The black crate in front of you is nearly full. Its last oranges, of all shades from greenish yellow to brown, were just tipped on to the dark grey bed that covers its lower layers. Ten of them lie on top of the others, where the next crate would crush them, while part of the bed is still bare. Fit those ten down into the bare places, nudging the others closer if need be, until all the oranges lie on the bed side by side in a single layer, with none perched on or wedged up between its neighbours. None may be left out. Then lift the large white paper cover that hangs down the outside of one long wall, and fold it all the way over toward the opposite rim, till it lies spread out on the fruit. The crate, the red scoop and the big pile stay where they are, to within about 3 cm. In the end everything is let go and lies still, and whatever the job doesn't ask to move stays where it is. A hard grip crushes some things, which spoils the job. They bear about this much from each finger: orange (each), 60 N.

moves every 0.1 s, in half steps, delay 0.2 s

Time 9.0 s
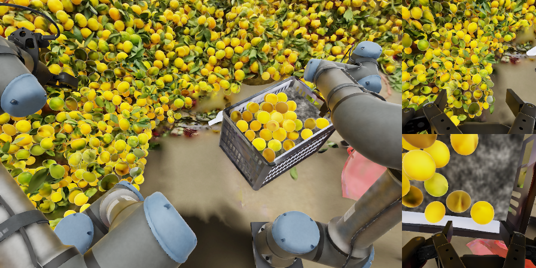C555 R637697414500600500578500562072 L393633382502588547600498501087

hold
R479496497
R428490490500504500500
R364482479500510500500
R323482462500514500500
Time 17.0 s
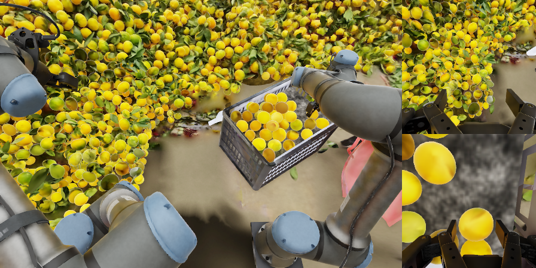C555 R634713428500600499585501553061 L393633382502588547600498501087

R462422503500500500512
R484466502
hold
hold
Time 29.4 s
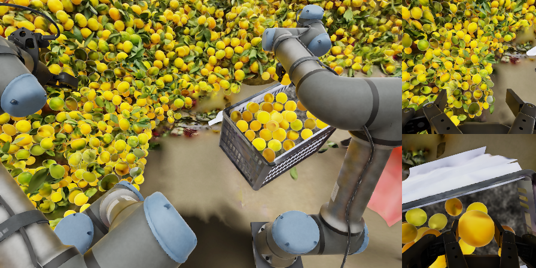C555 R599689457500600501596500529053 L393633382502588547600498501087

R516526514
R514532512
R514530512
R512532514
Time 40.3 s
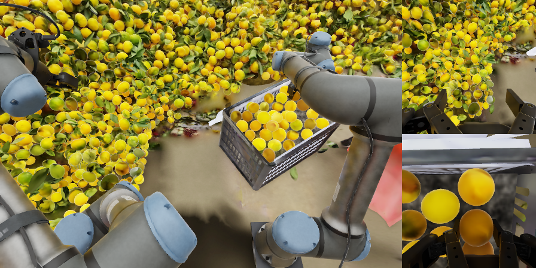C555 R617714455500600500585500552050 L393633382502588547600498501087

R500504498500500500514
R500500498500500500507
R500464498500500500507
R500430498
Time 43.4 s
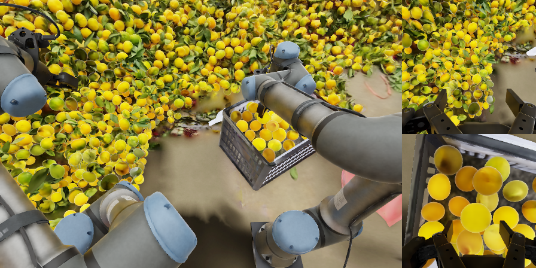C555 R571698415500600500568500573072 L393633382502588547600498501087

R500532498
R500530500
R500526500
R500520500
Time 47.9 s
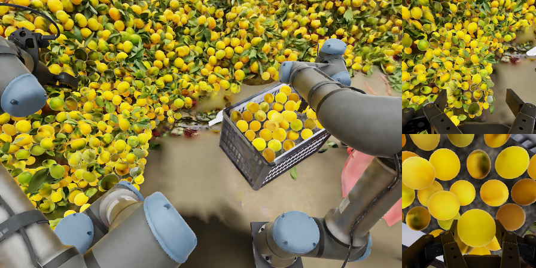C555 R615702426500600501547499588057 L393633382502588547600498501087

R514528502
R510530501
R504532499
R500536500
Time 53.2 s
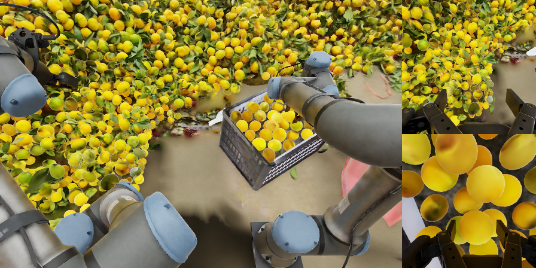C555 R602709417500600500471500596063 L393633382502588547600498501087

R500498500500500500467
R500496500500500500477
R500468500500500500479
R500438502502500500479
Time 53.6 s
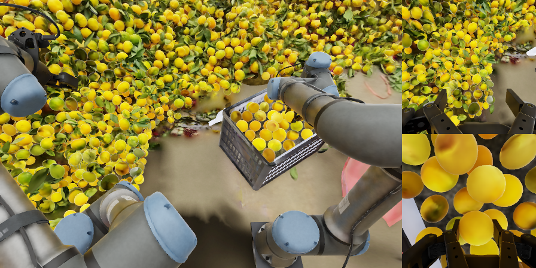C555 R602709417500600500471500596051 L393633382502588547600498501087

R500446502502500500479
R500476502
hold
hold
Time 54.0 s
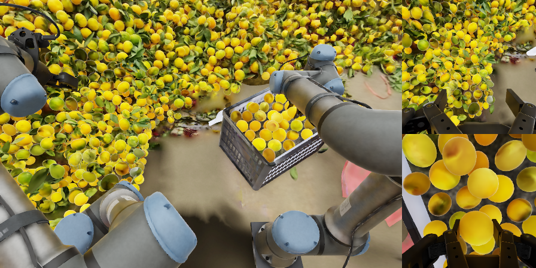C555 R602701417500600500471500596050 L393633382502588547600498501087

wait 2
R538476511
R575452520
R603434526
R602436524
R602436524
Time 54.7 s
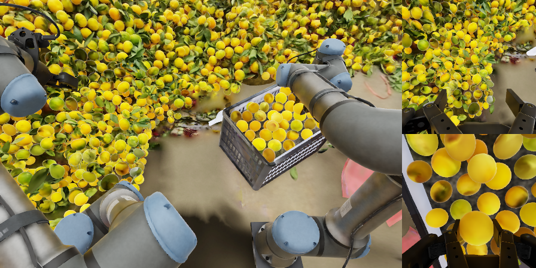C555 R611695419500600500471500596050 L393633382502588547600498501087

R602436524
R575462518
R550490511
R529510506
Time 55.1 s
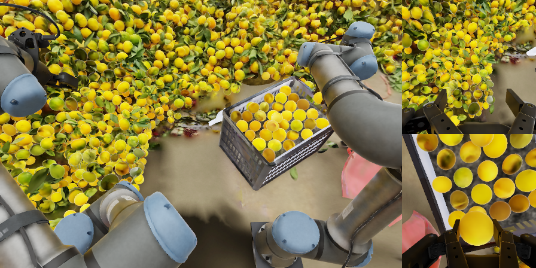C555 R629683424500600501471500596050 L393633382502588547600498501087

R525516507
R521522505
R519528505
R519530503
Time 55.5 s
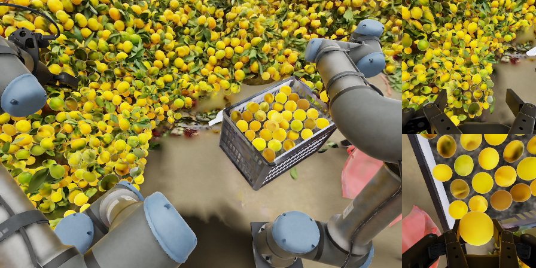C555 R635684425500600500471500596050 L393633382502588547600498501087

R517532504
R516532502
R514526502
R516526502
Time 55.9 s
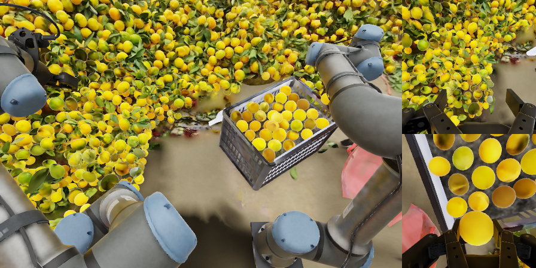C555 R638689426500600501471499596050 L393633382502588547600498501087

R517528504
R519532503
R517530504
R516530502
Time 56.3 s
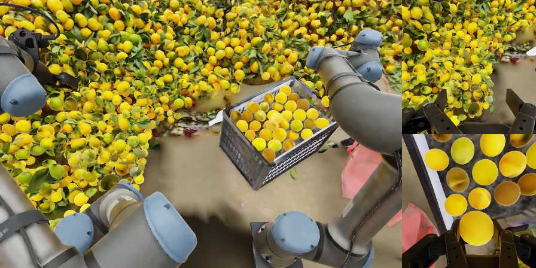C555 R641694427500600501471499596050 L393633382502588547600498501087

R516530502
R516528502
R516526502
R516528502
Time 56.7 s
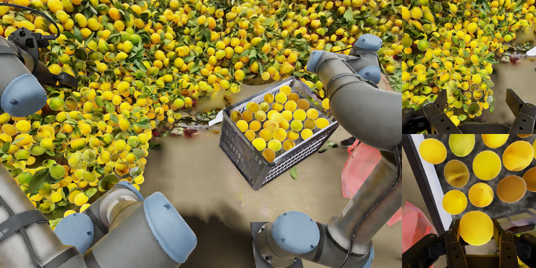C555 R644699428500600501471499596050 L393633382502588547600498501087

R517530504
R517532504
R517530504
R519530503
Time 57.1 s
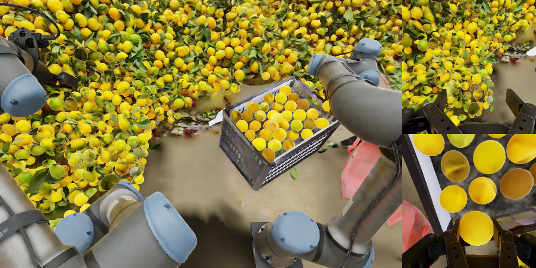C555 R647703428500600500471500596050 L393633382502588547600498501087

R514526502
R510526501
R504530499
R502536498
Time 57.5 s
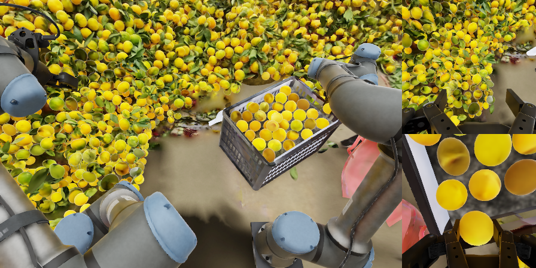C555 R649708429500600500471500596050 L393633382502588547600498501087

R500536500
R500536500
R500528498
R500518498
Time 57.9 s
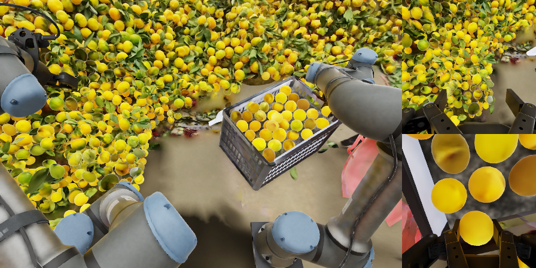C555 R650713429500600501471499596050 L393633382502588547600498501087

R500506498500500500514
R500502500500500500507
R500466498500500500507
R500432500
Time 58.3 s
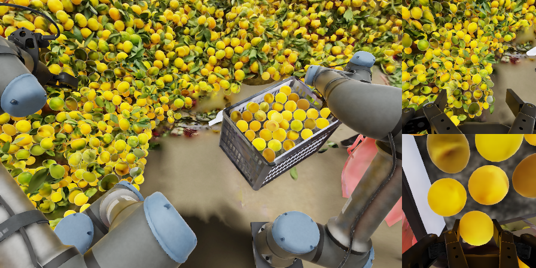C555 R650716429500600501471499596053 L393633382502588547600498501087

R481394493500500500509
R460384485500500500511
R464420487500500500510
R485464496
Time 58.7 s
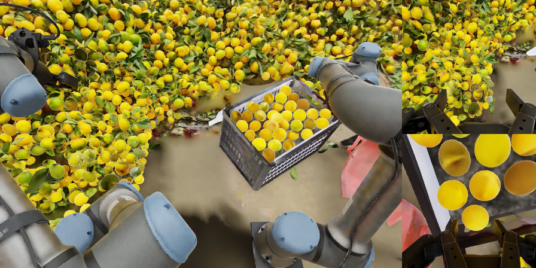C555 R648704428500600500471500596062 L393633382502588547600498501087

hold
hold
hold
hold
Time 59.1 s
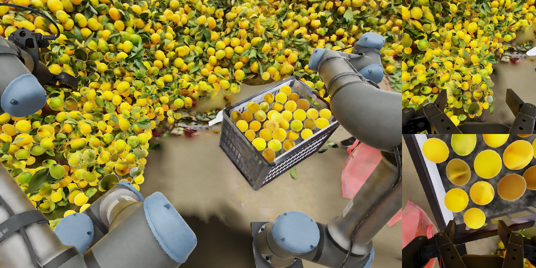C555 R645696427500600500471500596068 L393633382502588547600498501087

R465498499
R377488487
R271478463
R209474425
R308484440
R329496421
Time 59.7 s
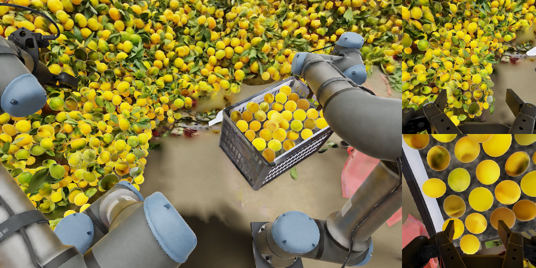C555 R625695425500600500471500596068 L393633382502588547600498501087

R350506412
R350506406
R437502454
R484500488
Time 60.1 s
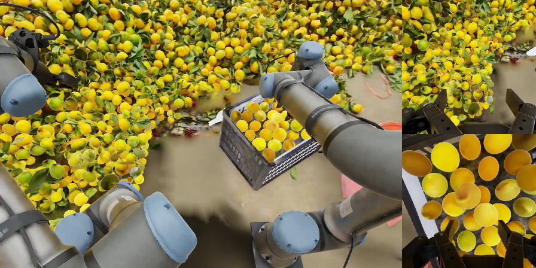C555 R587694409500600500471500596068 L393633382502588547600498501087

hold
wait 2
R498512498
R498524498
R497534496
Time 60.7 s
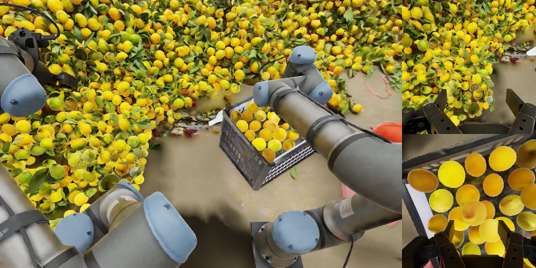C555 R580694404500600500471500596068 L393633382502588547600498501087

R497534496
R497534496
R498534500
R500534500
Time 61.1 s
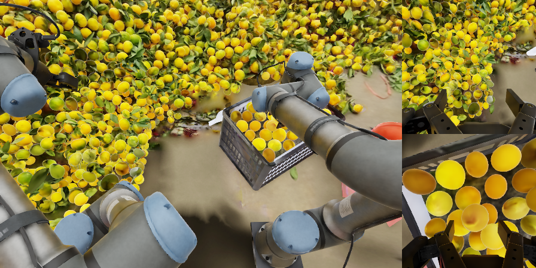C555 R579699403500600500471500596068 L393633382502588547600498501087

R500532500
R500528498
R500526500
R500518500
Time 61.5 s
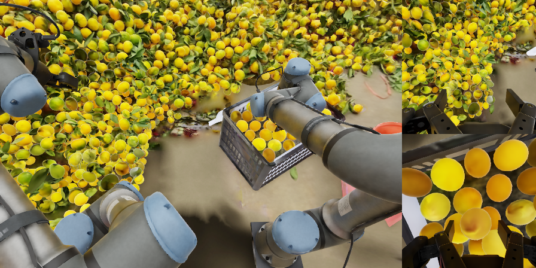C555 R579705403500600500471500596068 L393633382502588547600498501087

R500512500
R500506498
R500504498500498500462
R500500500500498500462
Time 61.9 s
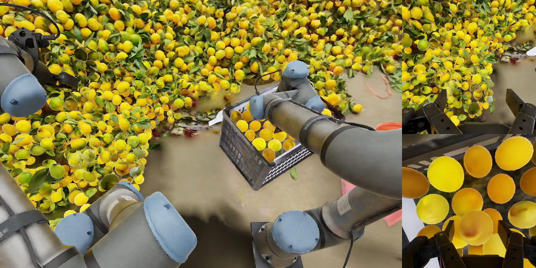C555 R579708403500600500471500596068 L393633382502588547600498501087

R500498500500498500463
R500496500498500500478
R500466500500500500479
R500438502500500500480
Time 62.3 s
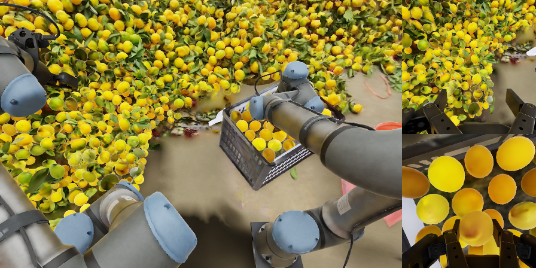C555 R579708403500600500471500596050 L393633382502588547600498501087

R500446502500500500481
R500478502
hold
hold
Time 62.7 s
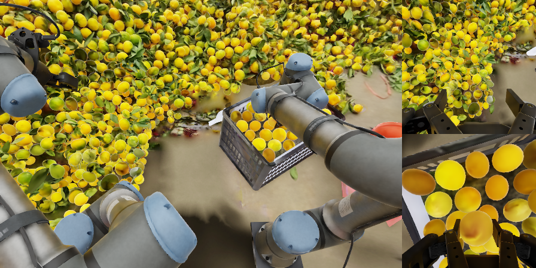C555 R579700403500600500471500596049 L393633382502588547600498501087

hold
R533478520
R564454540
R586434553
R584436551
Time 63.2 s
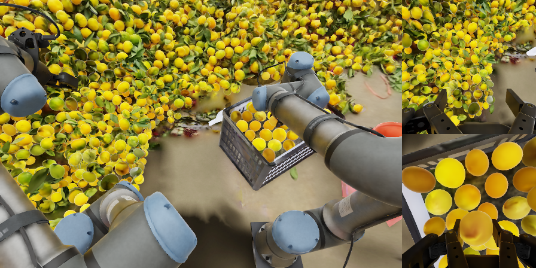C555 R582698405500600500470500596049 L393633382502588547600498501087

R584436551
R586438553
R586438553
R586438553
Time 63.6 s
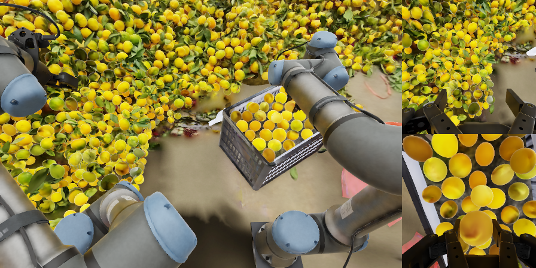C555 R597686415500600500471500596049 L393633382502588547600498501087

R586436553
R584438553
R564464540
R542490526
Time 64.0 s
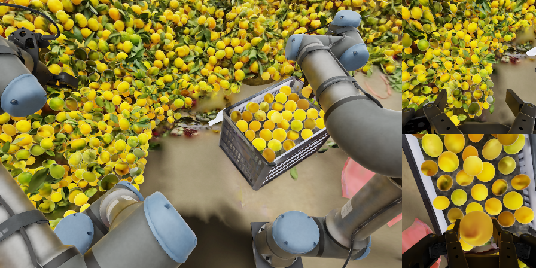C555 R613674424500600500471500596049 L393633382502588547600498501087

R526508515
R522514513
R520522511
R517528510
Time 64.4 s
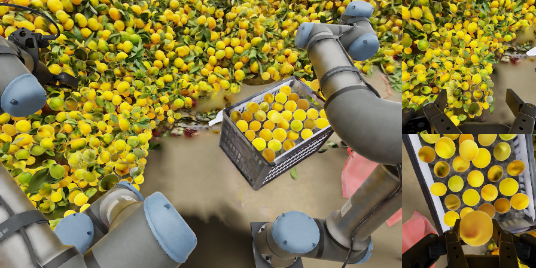C555 R621672429500600500471500596049 L393633382502588547600498501087

R517530508
R515530508
R515530508
R516530510
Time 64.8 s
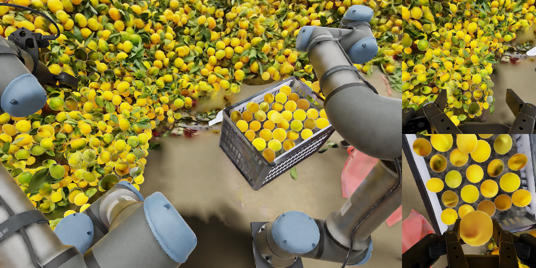C555 R624676431500600500471500596049 L393633382502588547600498501087

R511522507
R511522507
R513522506
R517530508
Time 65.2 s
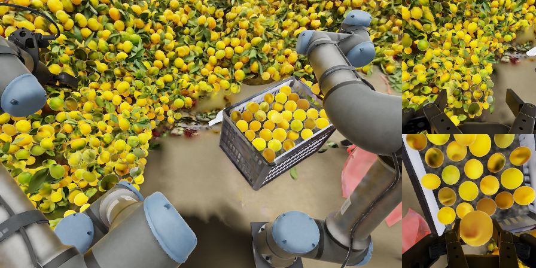C555 R626681433500600500471500596049 L393633382502588547600498501087

R517530508
R515530508
R515530508
R515530508
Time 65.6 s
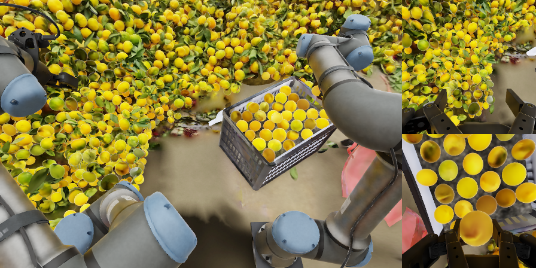C555 R629686434500600500471500596049 L393633382502588547600498501087

R513522506
R513522506
R513524506
R516528510
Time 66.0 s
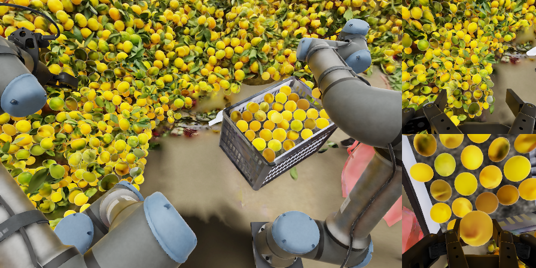C555 R631690436500600500471500596049 L393633382502588547600498501087

R515528508
R515530508
R517528510
R516530510
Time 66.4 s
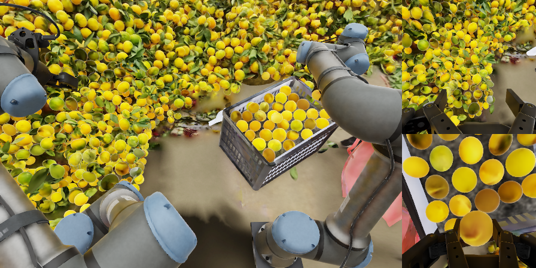C555 R634695437500600500471500596049 L393633382502588547600498501087

R513520506
R511520507
R513522506
R516528510
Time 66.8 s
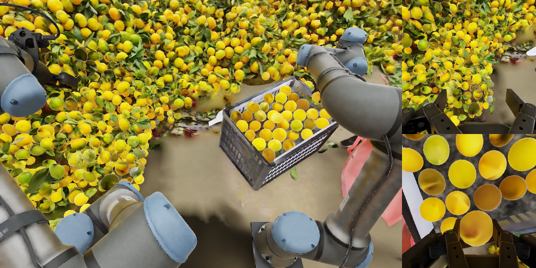C555 R636699439500600500471500596049 L393633382502588547600498501087

R517528510
R517528510
R517528510
R516526510
